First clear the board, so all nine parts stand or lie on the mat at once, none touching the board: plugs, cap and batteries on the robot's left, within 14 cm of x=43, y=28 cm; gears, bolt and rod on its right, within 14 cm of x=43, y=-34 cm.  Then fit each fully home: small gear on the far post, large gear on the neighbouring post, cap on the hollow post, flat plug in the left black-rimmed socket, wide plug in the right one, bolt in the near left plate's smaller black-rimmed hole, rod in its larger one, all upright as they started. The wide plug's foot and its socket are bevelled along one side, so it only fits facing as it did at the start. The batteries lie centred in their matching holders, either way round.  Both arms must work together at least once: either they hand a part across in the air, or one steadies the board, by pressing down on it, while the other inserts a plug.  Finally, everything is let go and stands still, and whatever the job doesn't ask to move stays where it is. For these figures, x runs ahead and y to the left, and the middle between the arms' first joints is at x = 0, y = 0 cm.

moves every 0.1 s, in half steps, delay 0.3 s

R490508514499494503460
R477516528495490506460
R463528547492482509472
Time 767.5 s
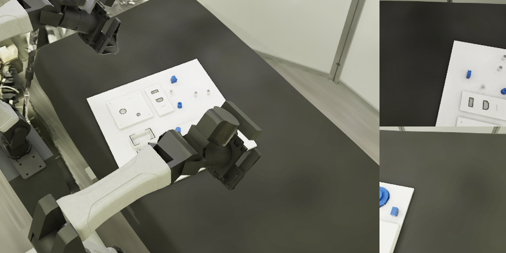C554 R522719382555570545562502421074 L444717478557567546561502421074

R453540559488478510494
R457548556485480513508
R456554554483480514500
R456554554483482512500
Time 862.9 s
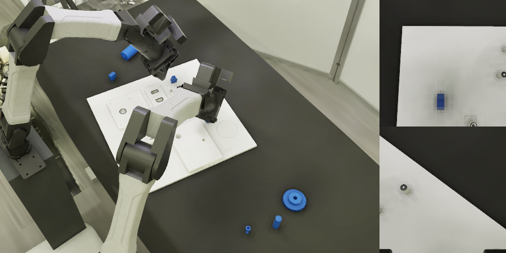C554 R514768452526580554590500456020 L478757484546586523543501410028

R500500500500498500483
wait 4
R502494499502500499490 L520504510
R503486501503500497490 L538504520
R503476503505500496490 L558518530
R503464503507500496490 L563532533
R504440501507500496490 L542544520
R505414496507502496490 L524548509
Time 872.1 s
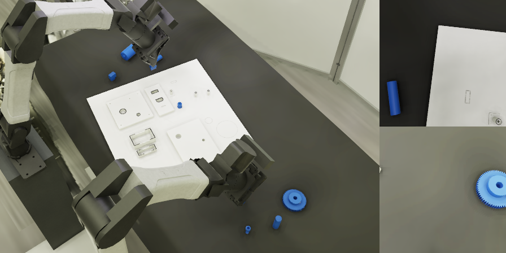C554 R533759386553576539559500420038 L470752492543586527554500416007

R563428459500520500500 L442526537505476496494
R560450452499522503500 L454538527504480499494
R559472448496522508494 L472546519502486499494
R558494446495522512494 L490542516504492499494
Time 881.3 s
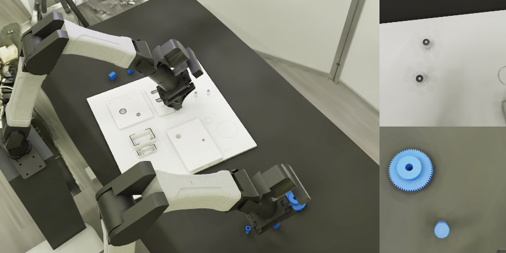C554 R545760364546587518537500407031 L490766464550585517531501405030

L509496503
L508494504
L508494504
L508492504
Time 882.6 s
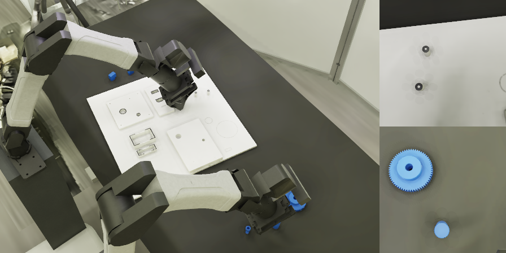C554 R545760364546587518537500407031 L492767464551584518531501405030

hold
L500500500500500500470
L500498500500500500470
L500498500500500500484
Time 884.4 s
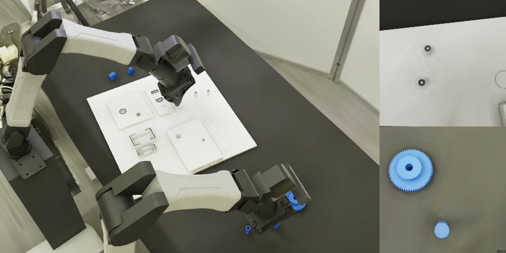C554 R545760364546587518537500407031 L490761465549585518532501405011

L431502532499480503490
L429504533497480503490
L426496538498476501490
L414488548499474498490
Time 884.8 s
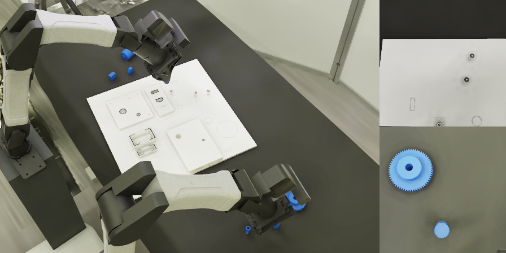C554 R545760364546587518537500407031 L481751476552582526544501410011

L432484536501478497490
L434486536501480497490
L428490537501478497490
L417494543499474498490
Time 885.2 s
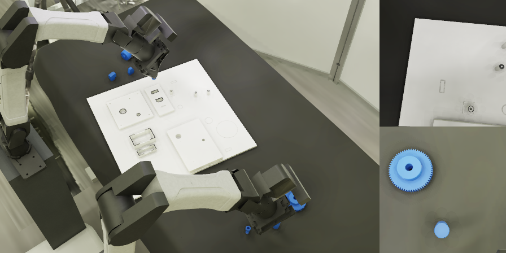C554 R545760364546587518537500407031 L472752482547583530553501415011

L433492534499480498490
L434492531499480498490
L428492531500480500490
L415494537500476500490
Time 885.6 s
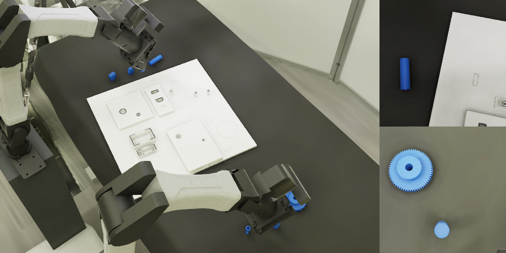C554 R545760364546587518537500407031 L462752490543583535561501421011

L431494528500480500490
L431496526500482500490
L427496529500482500490
L417498535500478500490
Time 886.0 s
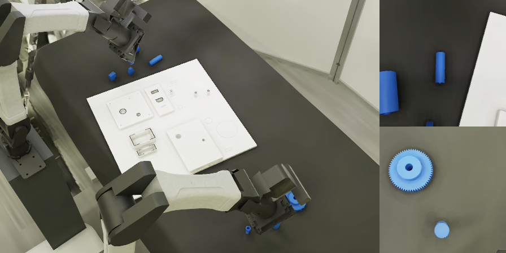C554 R545760364546587518537500407031 L453751497539583539570501428011

L432496524500482500490
L441516519500486500490
L444534515500488500490
L442546514498488501490
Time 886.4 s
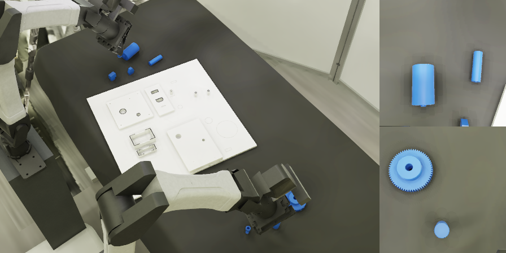C554 R545760364546587518537500407031 L443752505534583543577501437011

L449540505496490501490
L469544495496496501490
L483550486
L485556480493500504490
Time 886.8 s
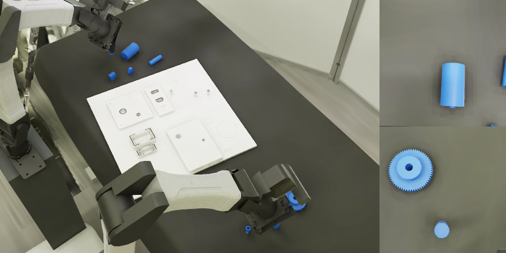C554 R545760364546587518537500407031 L436755510532582547582501443011

L483558478491500505490
L483552478491500505490
L485544480493500504490
L486542481492500502490
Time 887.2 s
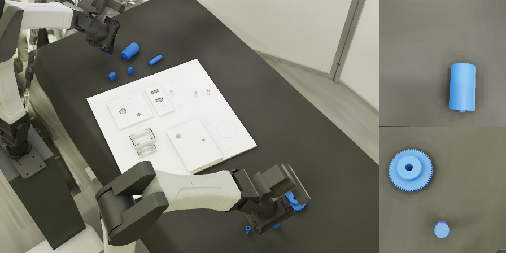C554 R545760364546587518537500407031 L436759512532581549583502444011

L486542481492500502490
L485542480493500504490
L483540478493500504490
L483532478492500502490
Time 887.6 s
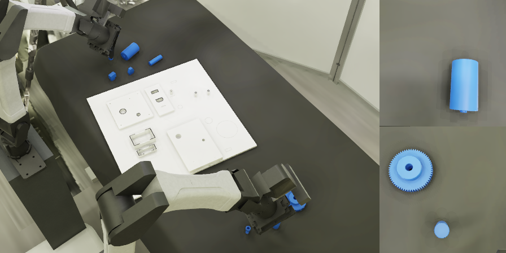C554 R545760364546587518537500407031 L436763512532581549583502444011

L483526480492500502490
L485524480492500502490
L486524481492500502490
L486524481492500502490
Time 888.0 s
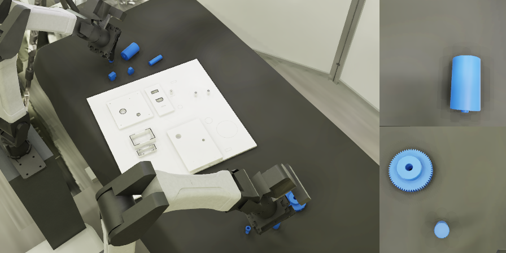C554 R545760364546587518537500407031 L435765511531582549583502444011

L487518485494500502490
L491510490
L495504497
hold
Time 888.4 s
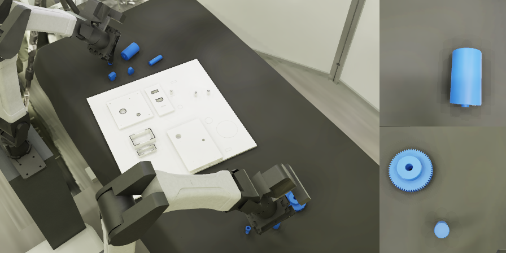C554 R545760364546587518537500407031 L434767510531583547583501444011

hold
hold
hold
L500496500500500500520
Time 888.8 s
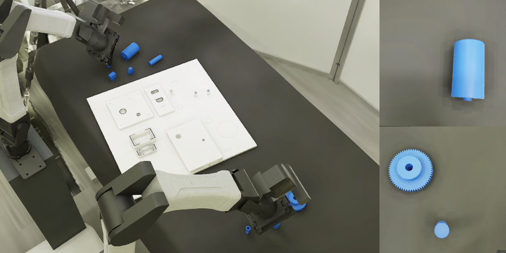C554 R545760364546587518537500407031 L434768509530584546583501444011

L500496500502500499520
L503490501502500499519
L503486501504500499500
L504476505505500496500
L504466507507500496500
L505456509511500494500
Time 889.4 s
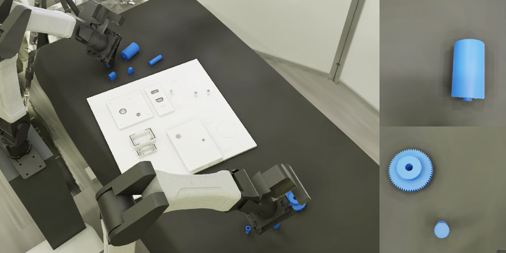C554 R545760364546587518537500407031 L434768509531583546583501444031

L507444510514500491500
L499430498512500492500
L491422486509500495500
L500414485499502503500
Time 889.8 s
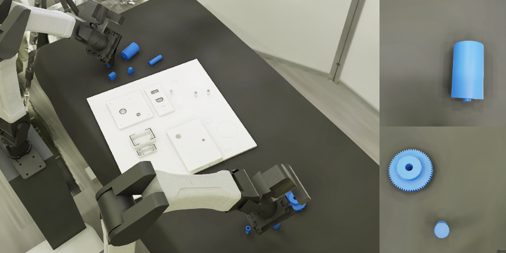C554 R545760364546587518537500407031 L434767509531583547583501444031

L515408495490504507500
L543420516487508511520
L563438533485510511520
L557488522483510514509
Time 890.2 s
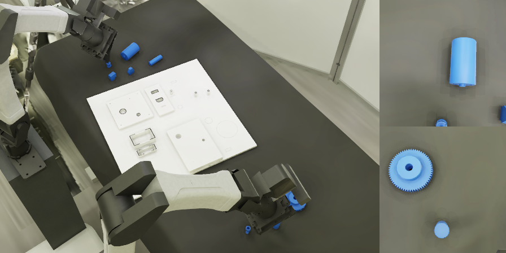C554 R545760364546587518537500407031 L431759505529585543583501444031

L544518513485508511500
L532520509490506509500
L528510510495504506500
L526500511
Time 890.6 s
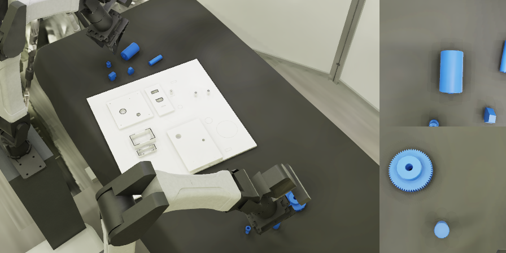C554 R545760364546587518537500407031 L437752508523592532581501441050

L522500510
L518502509
L518506509
L514510506
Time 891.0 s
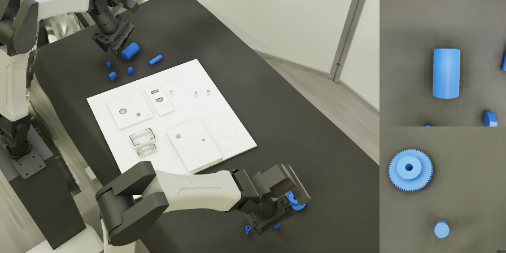C554 R545760364546587518537500407031 L438757508520594527580500440050

L511512501
L510512497
L507510496
L506510494
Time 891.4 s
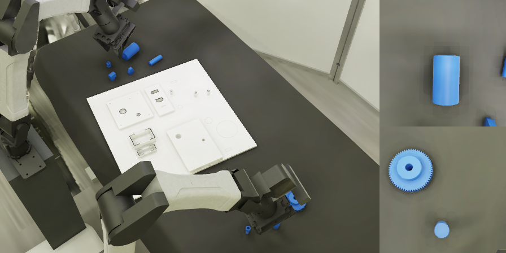C554 R545760364546587518537500407031 L440757509521593529580500440050

L506510494
L506510494
L505508494
L501504497
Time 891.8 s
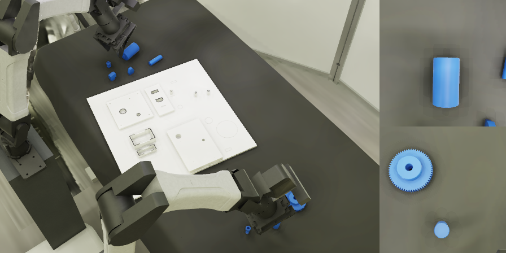C554 R545760364546587518537500407031 L440757509521593529580500439050

hold
hold
hold
R521500508 L509502516
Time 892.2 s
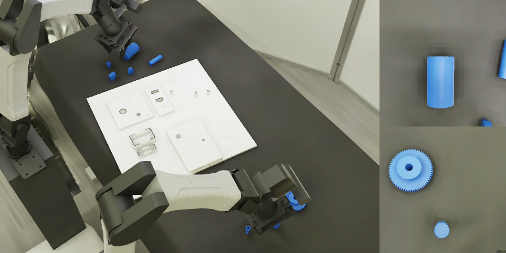C554 R545760364546587518537500407031 L441759508521594528579500438050

R541502518 L520502529
R558510524 L536498549
R558508524 L545486561
R550508520 L547478563506500494500
R539500517 L533476544506500494500
R529502512 L523488533505500496500
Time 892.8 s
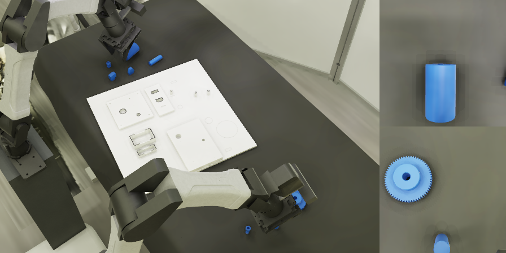C554 R549763366544588517537500407031 L443762512519595525579500438050

R522504510 L519496526
R518506509 L519502526
R510512505 L516502524
R508510504 L515492522505500496500
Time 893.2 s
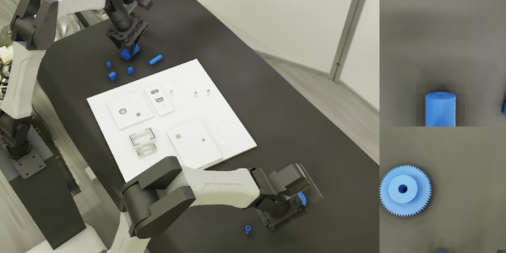C554 R553766368544588517537500407031 L448763517520595526579501438050

R503508503 L515490522506500494500
R501508502 L515490520506500494500
R501506502 L514494519506500494500
R501506502 L511502515
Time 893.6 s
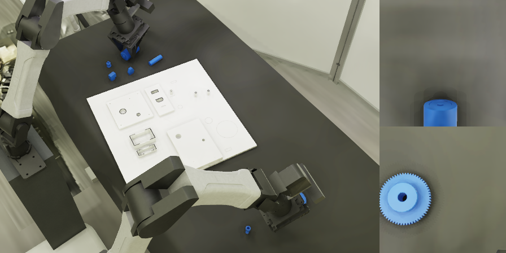C554 R555767368546587518537500407031 L448766518519595524579500438050

R501506502 L508500512
R501506502 L504500507
L501498504
L501498504
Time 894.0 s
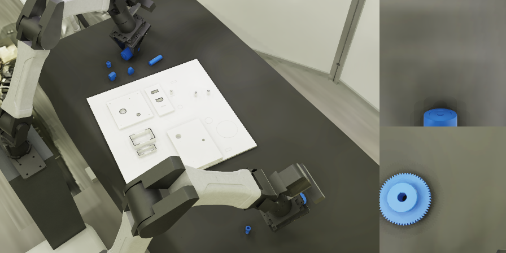C554 R555767368546587518537500407031 L450766520520594527579501438050

L501498504
L501498504
L501498504
L501498504
L501498504
L501498504
L501498504
L501498504
L501496504
L503496503
L503496501500500500460
L501496502500500500460
L501496502502500499465
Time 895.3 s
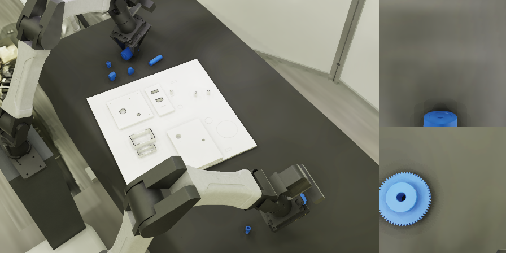C554 R555768368546587518537500407031 L450767520521594527579501438050

L501496502502500499472
L500496500500500500472
L500496500500500500472
L500496500
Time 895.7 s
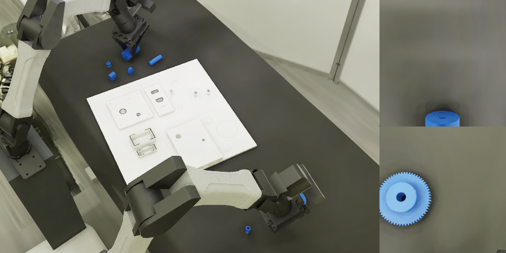C554 R555768368546587518537500407031 L450767520520594527579501438029

L500496500
L500496500
hold
L500496500
L500496500
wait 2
R500498500500500500468 L503490501502500499490
R500498500500500500468 L503484503503500497490
R502498499500500500482 L504472505505500496490
R500498500500500500487 L504464505506500494490
R500498500500500500487 L504438505509500495490
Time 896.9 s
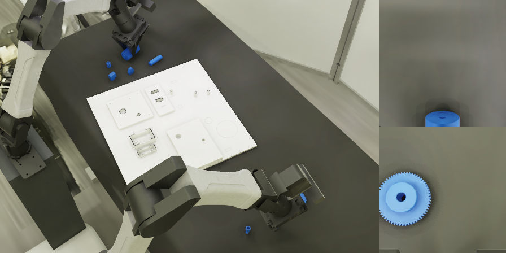C554 R555768368546587518537500407015 L450767520520594527579501438029

R500498500500500500487 L503414503507500496490
L505400484508504493490
L512396465510506491490
L509408449508508493490
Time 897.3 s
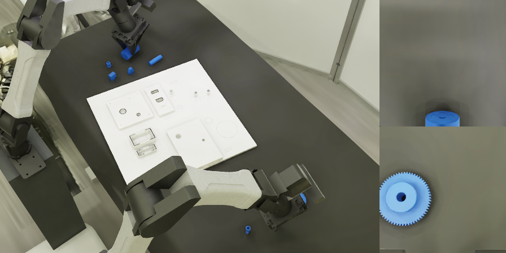C554 R555768368546587518537500407013 L449765520519595526579501438029

L511436429505512496490
L507468414502512499490
L498492400497512503490
L497500423496508501490
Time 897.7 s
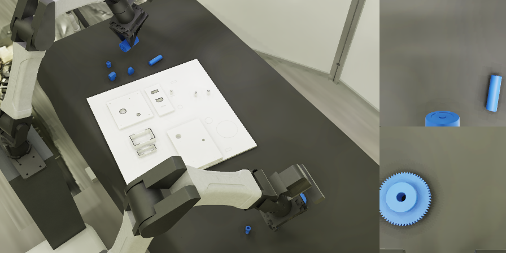C554 R555768368546587518537500407013 L451752516522593528577501436029

L497494425498506501490
L498490421500508500490
L498488406500510500490
L500488427501506497490
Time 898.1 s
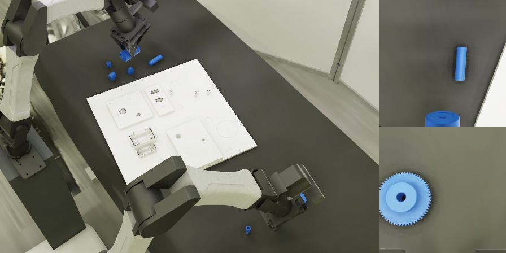C554 R555768368546587518537500407013 L452751502523594524571500430029

L498490427501506497490
L495494424500506500490
L492498408499508503490
L496496426
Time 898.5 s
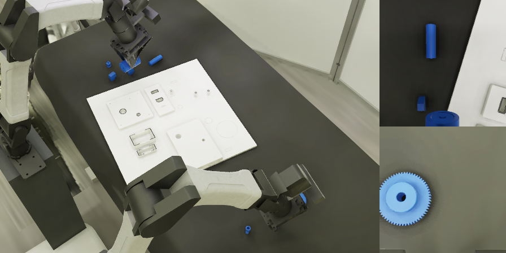C554 R555768368546587518537500407013 L453750490524595521567500425029

L492496427500504500490
L491498423501504502490
L489498411499506503490
L492498427
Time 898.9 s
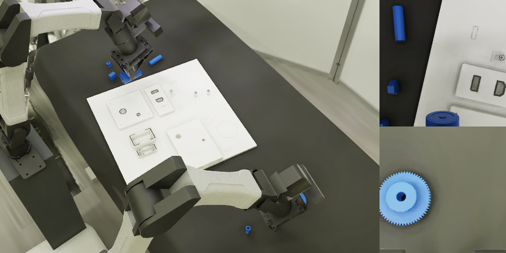C554 R555768368546587518537500407013 L454750478524595519562500421029

L488498428499504503490
L486500423499504503490
L486502408497508505490
L485502427
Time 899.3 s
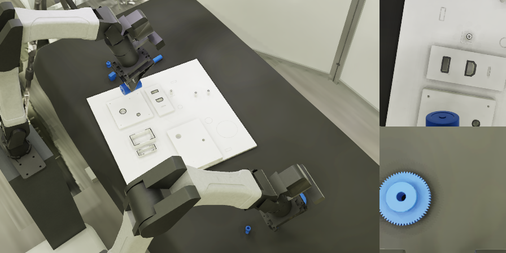C554 R555768368546587518537500407013 L456749467525595517557500418029

L484502430499504503490
L482502424499504503490
L483500411499506504490
L484500430
